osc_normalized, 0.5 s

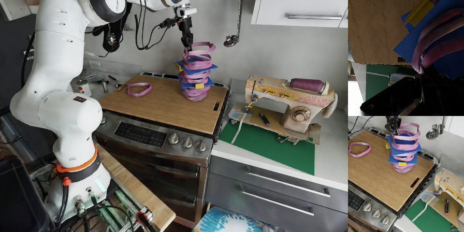R 704 93 359, 5 -25 -97, 93 35 -4, 5. Camera -78 -518 646, 59 56 -59, 68 -73 -2

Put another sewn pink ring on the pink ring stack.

[0.004, -0.003, -0.003, -0.007, -0.007, 0.000, 1.00]
